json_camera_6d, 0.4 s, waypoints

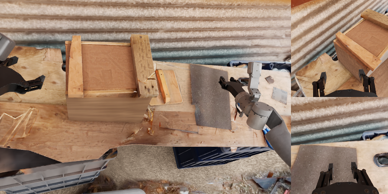R 336 -73 1051, -14 -53 84, 98 6 21, 39. L -283 -65 612, 28 -41 87, 83 56 0, 72. Camera 871, 27 -39 -88
{"right": {"position": [0.336, -0.073, 1.051], "rotation": [0.161, -0.846, -0.509, 0.977, 0.062, 0.206], "gripper": 0.039}, "left": {"position": [-0.283, -0.065, 0.612], "rotation": [0.490, -0.719, -0.493, 0.826, 0.564, -0.003], "gripper": 0.072}}

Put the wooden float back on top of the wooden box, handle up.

{"right": {"position": [0.264, -0.067, 1.022], "rotation": [0.162, -0.834, -0.528, 0.964, 0.020, 0.263], "gripper": 0.046}, "left": {"position": [-0.283, -0.065, 0.612], "rotation": [0.490, -0.719, -0.492, 0.826, 0.564, -0.003], "gripper": 0.072}}
